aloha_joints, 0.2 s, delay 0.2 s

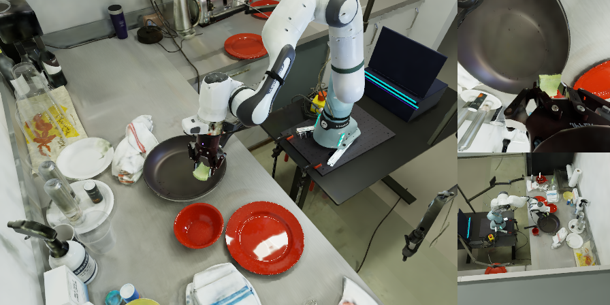R joints -41 16 41 -121 -1 150 -36, 644 11 114, 29 17 -94, -55 83 -2, 46. Camera 914 625 985, -34 -56 -76, -85 52 0
[-0.718, 0.279, 0.714, -2.118, -0.016, 2.627, -0.620, 0.54]

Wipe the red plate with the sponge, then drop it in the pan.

[-0.819, 0.431, 0.723, -1.964, -0.016, 2.510, -0.935, 0.08]
